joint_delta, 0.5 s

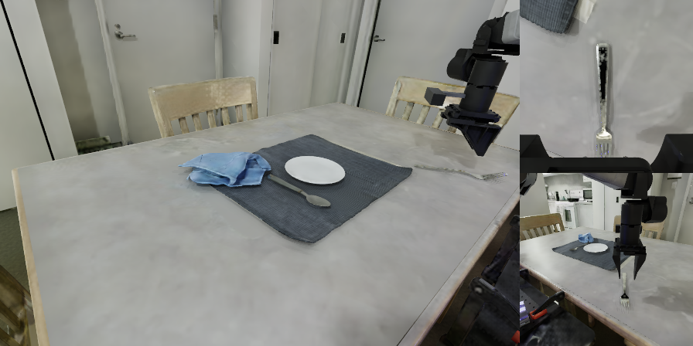R joints -37 133 116 -73 0 -67, 322 -292 74, -1 1 -100, 50 -87 -1, 40. Camera 197 522 314, 66 -59 -47, -65 -76 5

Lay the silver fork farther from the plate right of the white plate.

R448448387605317461500
